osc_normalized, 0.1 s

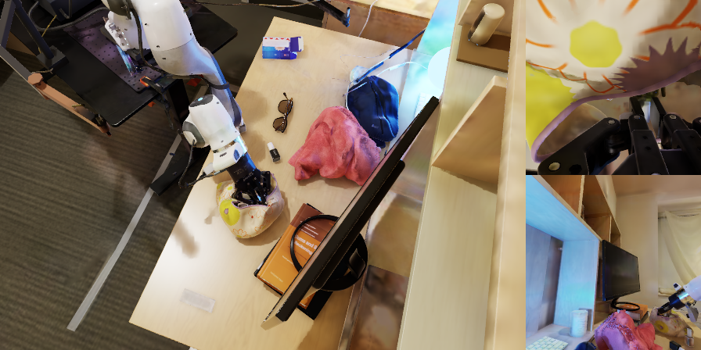R 776 -209 78, 76 -13 -64, 9 99 -9, 14. Camera 1074 -530 1138, -31 33 -89, 74 67 -1

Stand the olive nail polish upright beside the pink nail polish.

[0.000, 0.000, 0.000, 0.000, 0.000, 0.000, 0.89]
